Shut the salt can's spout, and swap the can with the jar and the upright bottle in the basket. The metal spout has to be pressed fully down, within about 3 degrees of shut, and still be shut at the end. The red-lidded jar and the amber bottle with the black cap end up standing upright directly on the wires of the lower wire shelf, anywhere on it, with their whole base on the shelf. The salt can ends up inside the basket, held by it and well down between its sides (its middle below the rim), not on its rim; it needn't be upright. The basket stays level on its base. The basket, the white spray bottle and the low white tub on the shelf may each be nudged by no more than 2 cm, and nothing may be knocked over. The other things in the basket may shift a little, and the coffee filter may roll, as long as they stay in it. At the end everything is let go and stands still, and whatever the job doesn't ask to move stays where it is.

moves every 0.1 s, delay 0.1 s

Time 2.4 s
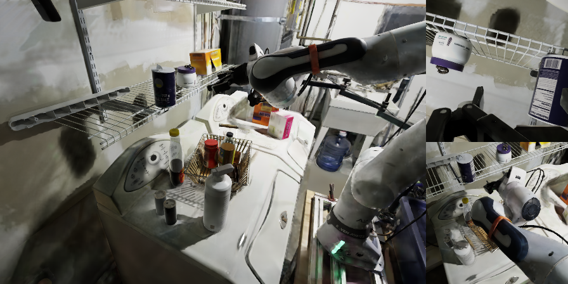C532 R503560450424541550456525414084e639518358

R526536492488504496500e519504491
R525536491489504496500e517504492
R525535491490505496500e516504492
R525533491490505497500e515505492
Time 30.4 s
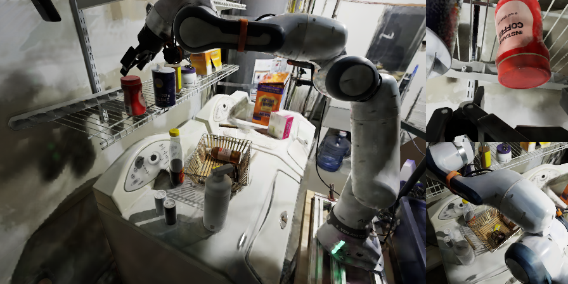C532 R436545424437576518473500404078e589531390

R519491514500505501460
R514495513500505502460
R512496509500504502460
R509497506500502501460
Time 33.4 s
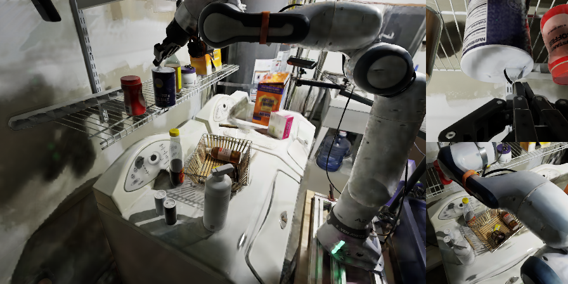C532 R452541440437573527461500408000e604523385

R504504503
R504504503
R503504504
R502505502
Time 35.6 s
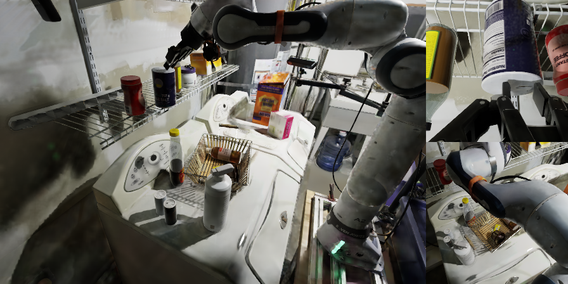C532 R464543440436572527461500408033e613519378

R506517500500500501540
R507519501500501501538
R507511500501501501530
R504508499501500500521
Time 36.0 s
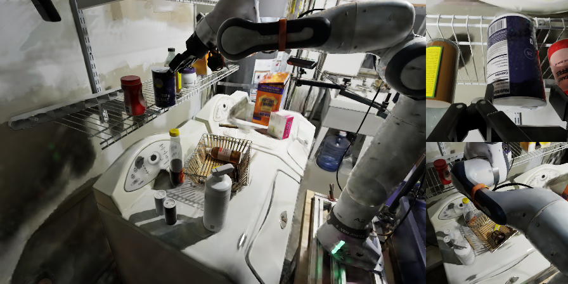C532 R467549440435571527461500408068e616518375

R501509500500500501512
R500509501
R500508501
R500506500
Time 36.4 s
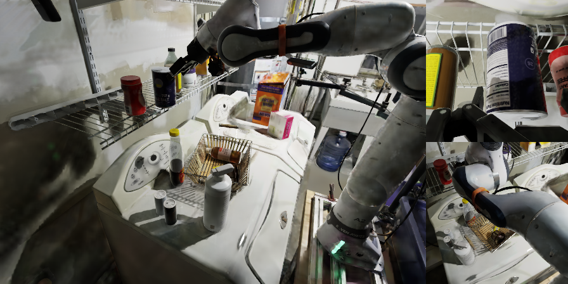C532 R467553440435571527461500408085e617518374

R500507500
R500508500
R500505501
hold
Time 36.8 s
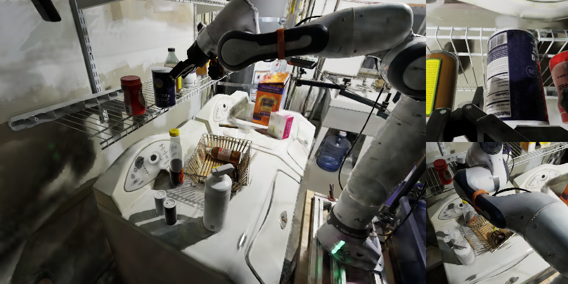C532 R468555440435571527461500408085e617518374

hold
hold
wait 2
R493500502
R488500505
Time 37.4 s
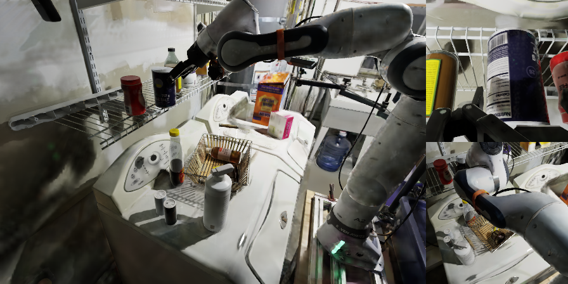C532 R467555440435571527461500408085e616518375

R484500506
R489500505
R493499502
R494499502
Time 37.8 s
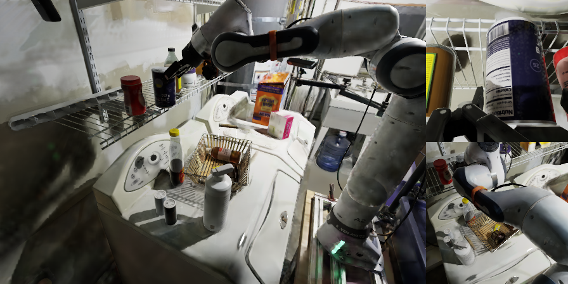C532 R463556442435571527461499408085e613519378

R493500503
R492501503
R493500503
R494499502
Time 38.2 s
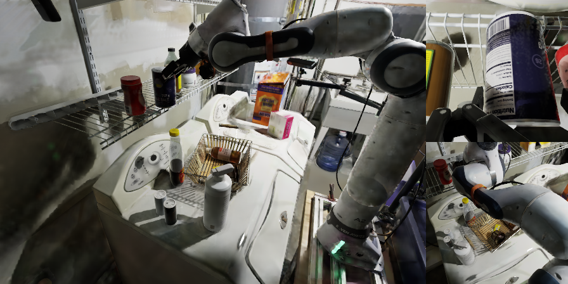C532 R460556443435571527461499408085e611520380

R497499501501501500460
R499500500501501500460
R500500499500501500460
R500500499500500500460
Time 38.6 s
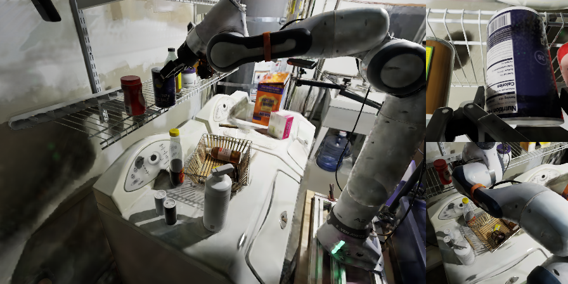C532 R459555444435571528461500408082e610520381

R500500499500500500460
hold
R507490496
R514479493
R527480489
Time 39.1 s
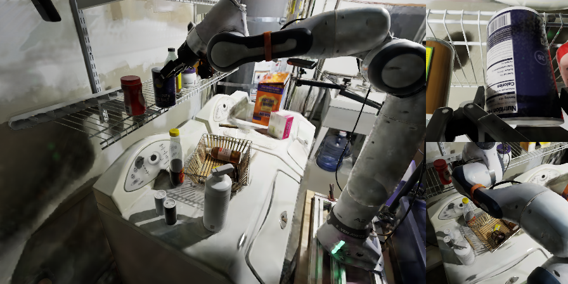C532 R460554443435571528461500408082e611520380

R533488488
R535502489
R533502489
R532506492500501501490
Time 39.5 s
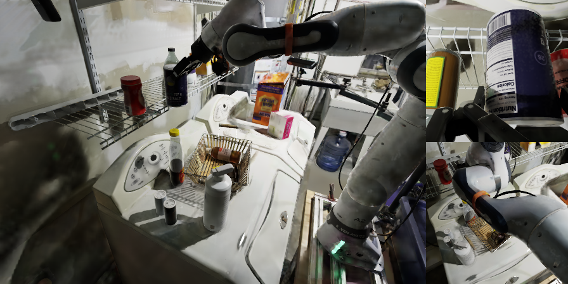C532 R473552438436571528460500408082e621517370

R531513494
R526521500501502501490
R522523503
R519525505501502501490
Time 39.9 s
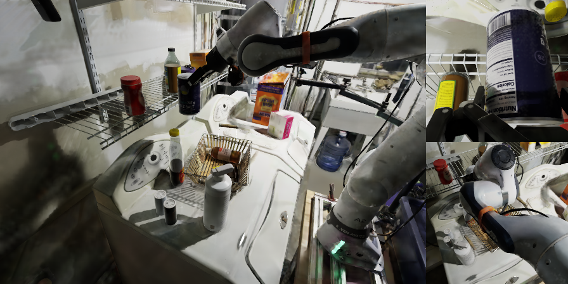C532 R485559436437572529458500409082e629517363

R518525505
R518525505500502501490
R518525504500502502490
R519524504501502502490
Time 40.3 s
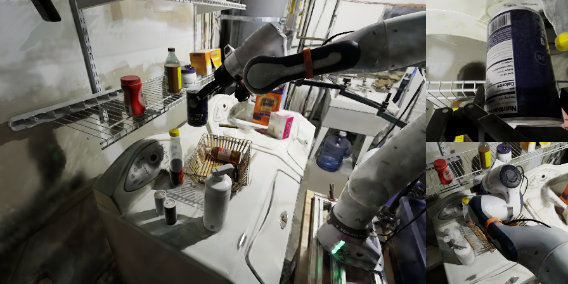C532 R492572438438572531456500410082e633517360

R518524504501502501490
R518525505501502501490
R517524506501502501490
R518524505501502502490
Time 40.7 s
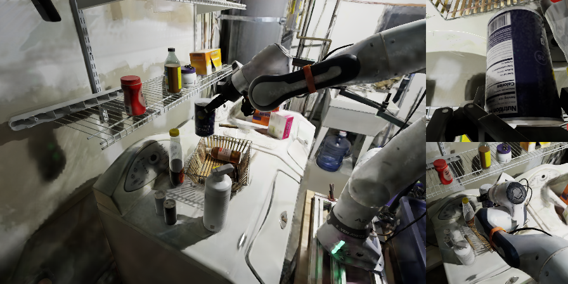C532 R500584439438572533453500412082e635517359

R515520504500502501490
R512514503
R508510503
R507507503501501501490
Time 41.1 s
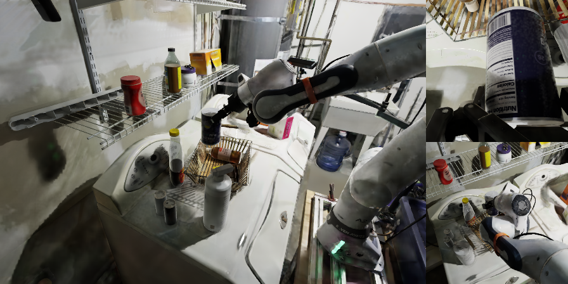C532 R506594440439572534451500413082e637517359

R505506503
R504504503
R503502503
R502502502500501502490
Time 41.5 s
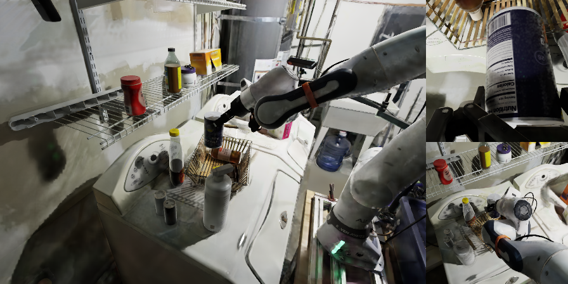C532 R509598441440572535450500413082e637517360

R501502502
R501503502
R502501503
R500498503
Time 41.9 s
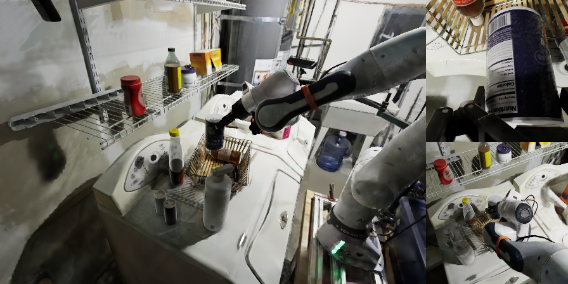C532 R510601441439571535449500414082e637517361

R499496502
R498496501
R498496502
R498496502
R498496502
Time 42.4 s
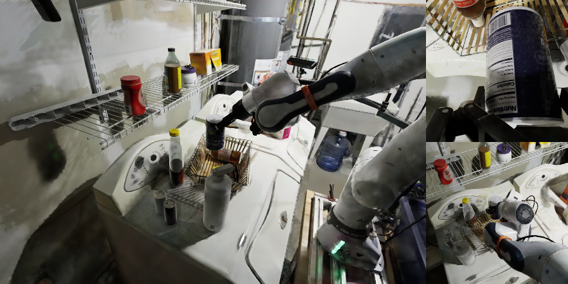C532 R511601441439571536449500414082e637517361

R499497501
hold
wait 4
R500510500
R500521500
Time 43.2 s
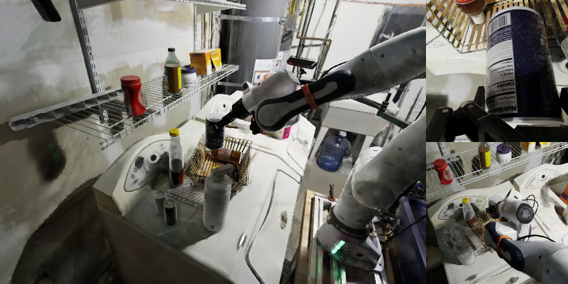C532 R510600441439571536449500414082e637517362

R500530500
R499530501
R499528500
R500529500
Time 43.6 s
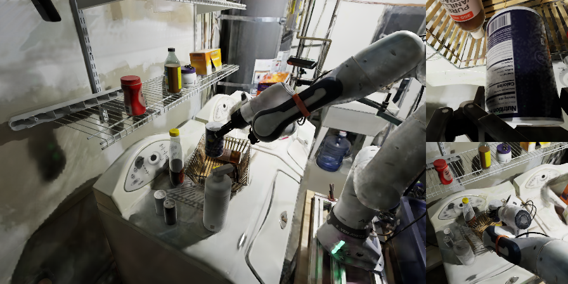C532 R510611441439571536449500414082e632517368

R500528500
R500524501
R499519501
R500516500
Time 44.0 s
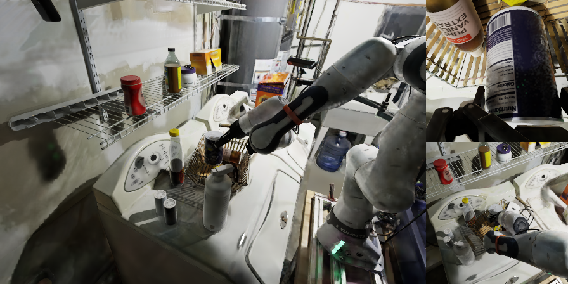C532 R510622442439571536449500414082e626517377

R500510499
R499508499
R499507500
R500509499
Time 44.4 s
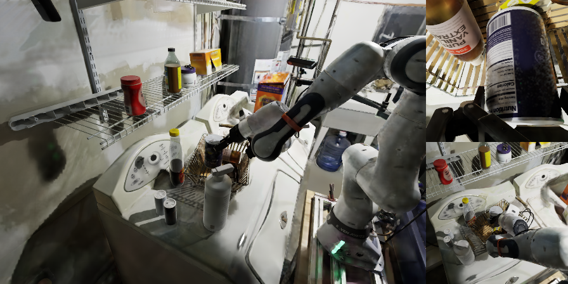C532 R510627442439571536449500414082e622518380

R500508499
R500507499
R499507500
R500505499
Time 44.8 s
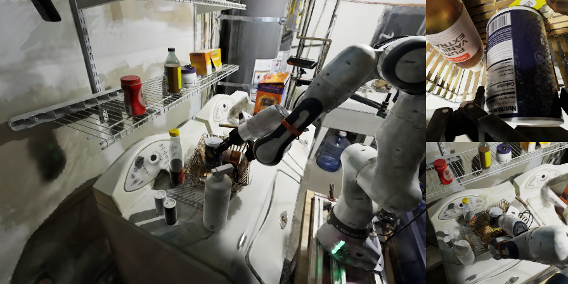C532 R510630442439571536449500414082e619518381

R499502498
hold
R500501499500500500514
hold
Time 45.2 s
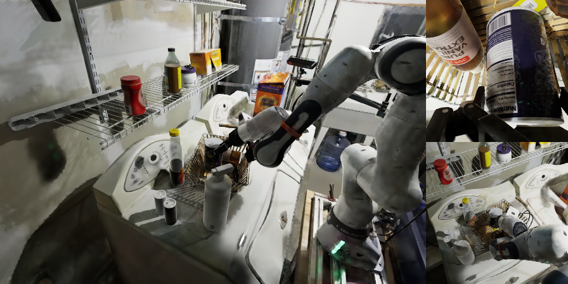C532 R510631442439571536449500414082e618518381

hold
R501502499
R501503498
R501502499
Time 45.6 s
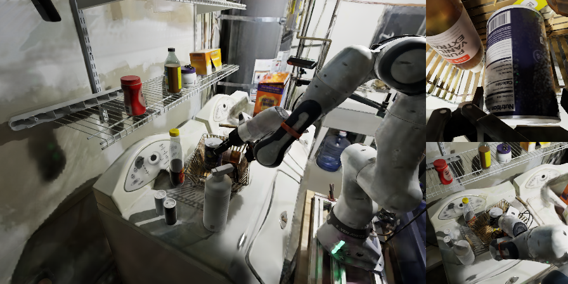C532 R510631442439570536449500414085e618518381

hold
R509494495
R517486490
R519467488
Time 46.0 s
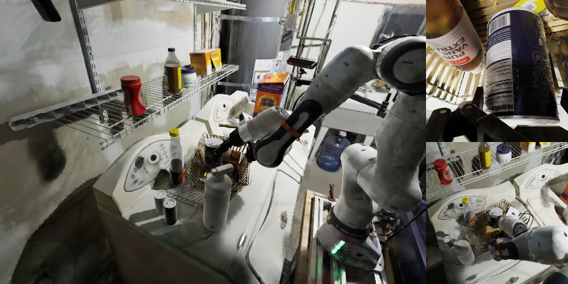C532 R512630441439570536449500414085e621518379

R515455492
R509449495
R509450495e531505436
R510458496e525508445
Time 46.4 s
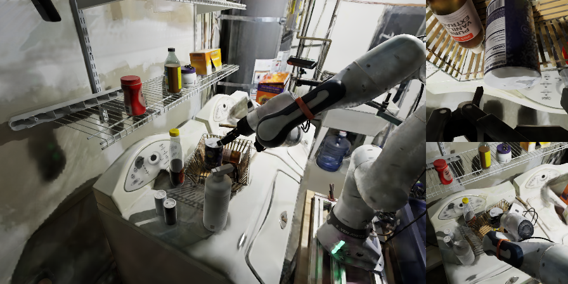C532 R516613437438570536449499414085e636517367

R508468496
R504488500
R502498502
hold
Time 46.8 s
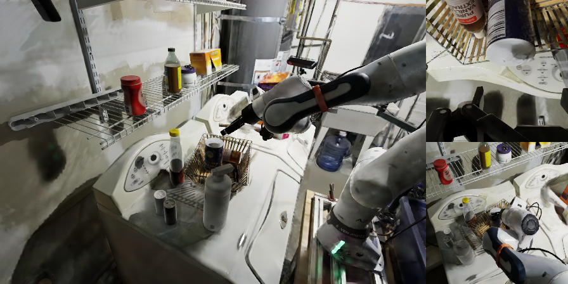C532 R519602436439571536449500414085e643519353

hold
hold
hold
hold
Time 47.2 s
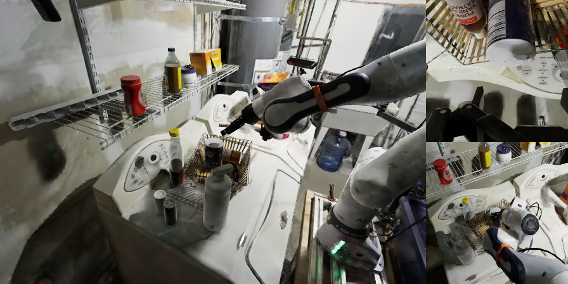C532 R519602436439571536449500414085e643519353

hold
hold
hold
hold
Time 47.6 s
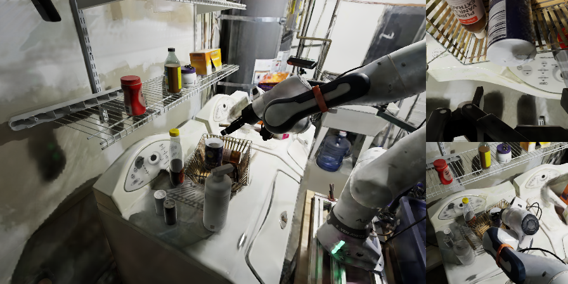C532 R519602436439571536449500414085e643519353

hold
hold
hold
hold
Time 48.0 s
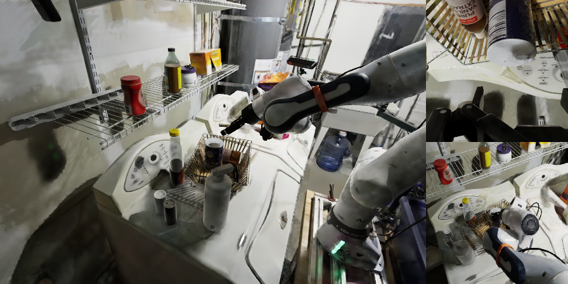C532 R519602436439571536449500414085e643519353

done
